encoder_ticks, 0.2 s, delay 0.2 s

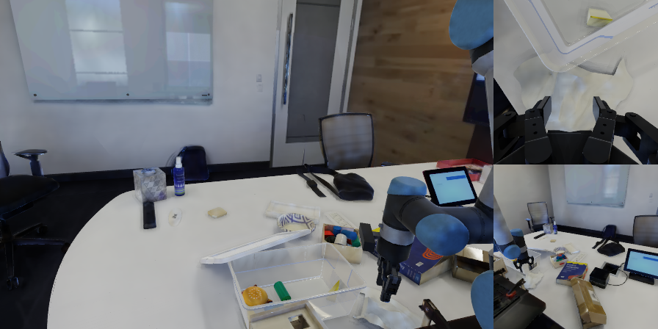R joints -192 -64 147 -173 -90 -72, 357 62 101, 0 0 -100, 87 -50 0, 51. Camera -142 603 661, 90 -28 -34, -29 -96 4
-135,1324,3715,80,1024,1230,51

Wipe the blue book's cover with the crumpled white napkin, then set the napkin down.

-140,1378,3712,30,1024,1226,51
